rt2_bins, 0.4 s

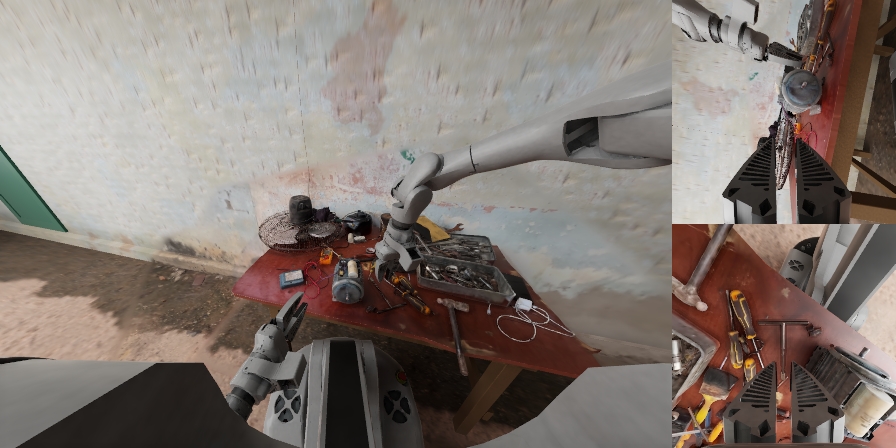R 269 -145 83, 17 6 -98, -34 94 0, 25. L 156 130 91, 95 -31 0, -6 -17 -98, 36. Base. Camera -244 23 561, 89 0 -46, 1 -100 0

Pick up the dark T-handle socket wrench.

0 132 128 105 128 129 128 199 128 128 128 128 128 128 177 128 128 128
